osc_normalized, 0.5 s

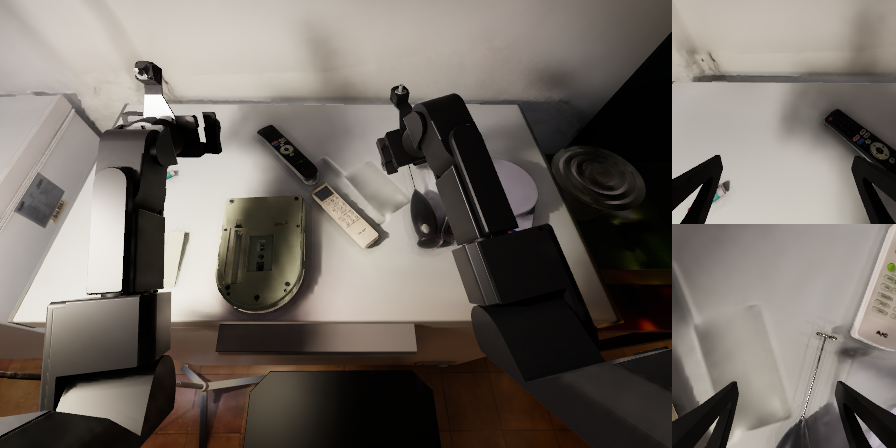R 638 -116 71, 37 9 -92, 34 -94 4, 75. L 656 288 145, 86 0 -50, 0 -100 -1, 99. Base. Camera 219 22 530, 51 -1 -86, -1 -100 0

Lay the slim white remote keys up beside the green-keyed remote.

[-0.584, 0.409, 0.020, -0.065, 0.206, 0.394, -0.37, 0.000, 0.000, 0.000, 0.000, 0.000, 0.000, -0.98, 0.001, -0.002, -0.002]
